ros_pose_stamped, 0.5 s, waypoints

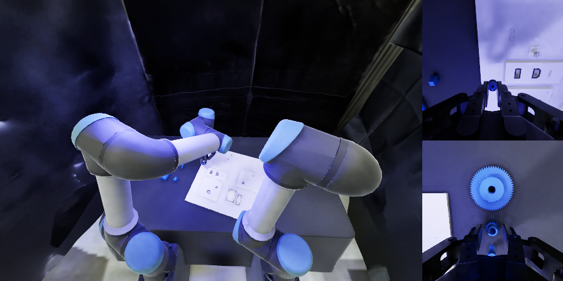R 434 -363 33, 0 0 -100, -33 -95 0, 31. L 463 78 84, -28 10 -95, -33 -95 0, 12. Camera -120 5 932, 65 3 -76, 2 -100 -2
right_pose: {position: {x: 0.4342, y: -0.3629, z: 0.0335}, orientation: {x: 0.986, y: -0.166, z: -0.001, w: 0.000}}
right_gripper: {position: 0.0306}
left_pose: {position: {x: 0.4632, y: 0.0777, z: 0.0836}, orientation: {x: -0.975, y: 0.163, z: 0.149, w: 0.024}}
left_gripper: {position: 0.0122}

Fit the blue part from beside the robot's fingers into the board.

right_pose: {position: {x: 0.4342, y: -0.3628, z: 0.0333}, orientation: {x: 0.986, y: -0.166, z: -0.001, w: 0.000}}
left_pose: {position: {x: 0.4820, y: -0.0084, z: 0.0562}, orientation: {x: -0.957, y: 0.161, z: 0.239, w: 0.040}}
left_gripper: {position: 0.0000}
